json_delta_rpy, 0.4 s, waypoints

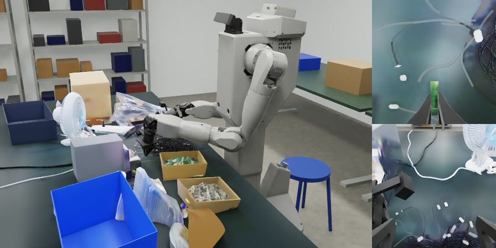R 456 -255 159, 95 -1 -31, -1 -100 1, 89. L 531 -141 30, 9 -26 -96, -96 -29 -2, 8. Camera 966 1699 892, -32 -88 -34, -94 34 0

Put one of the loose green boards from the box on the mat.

{"right": {"position": {"x": 1.0, "y": 1.0, "z": 2.0}}, "left": {"position": {"x": -1.8, "y": 1.1, "z": -12.7}, "rotation": {"roll": -0.4, "pitch": 0.6, "yaw": -0.1}, "grip": 0.03}}
